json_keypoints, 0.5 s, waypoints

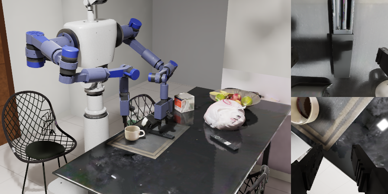R 353 -154 182, -8 9 -99, 65 -75 -12, 29. L 439 105 74, -1 0 -100, 5 -100 0, 82. Camera 1347 -1410 891, -53 78 -34, 83 56 0
{"right": {"points": [362.6, -164.4, 301.3, 336.7, -135.3, 185.2, 368.4, -172.3, 179.3]}, "left": {"points": [440.2, 104.9, 193.8, 441.8, 54.4, 73.7, 436.4, 155.9, 73.9]}}

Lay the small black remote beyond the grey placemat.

{"right": {"points": [360.9, -162.3, 301.5, 335.6, -132.6, 185.3, 367.8, -170.0, 179.4]}, "left": {"points": [439.8, 103.3, 181.3, 440.9, 63.0, 61.1, 436.5, 144.2, 61.4]}}
